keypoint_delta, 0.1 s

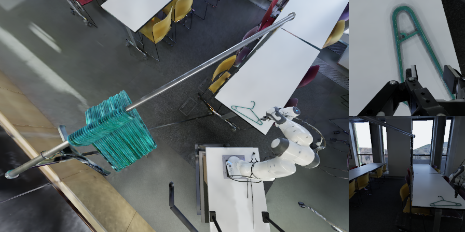R 988 1201 209, 0 100 -1, -87 -1 -49, 41. Camera 1329, 0 98 19, 100 0 0

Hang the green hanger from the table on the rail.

R529520534495499507508500502
